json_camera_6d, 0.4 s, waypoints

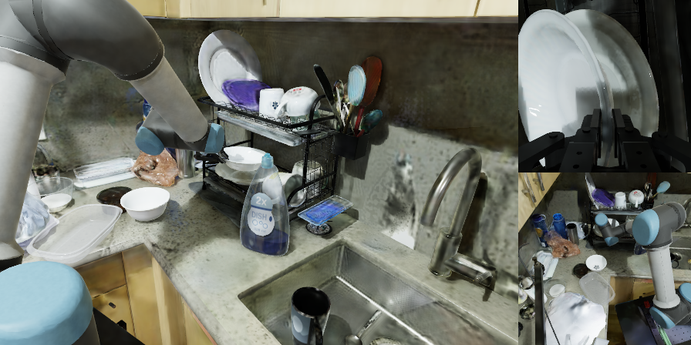R -121 -50 1064, 52 56 64, -65 75 -13, 8. Camera 552, 3 -91 -41
{"arm": {"position": [-0.121, -0.050, 1.064], "rotation": [0.548, 0.352, -0.758, -0.653, 0.747, -0.126], "gripper": 0.008}}

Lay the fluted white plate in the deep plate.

{"arm": {"position": [-0.112, -0.030, 1.102], "rotation": [0.549, 0.353, -0.758, -0.653, 0.747, -0.124], "gripper": 0.000}}
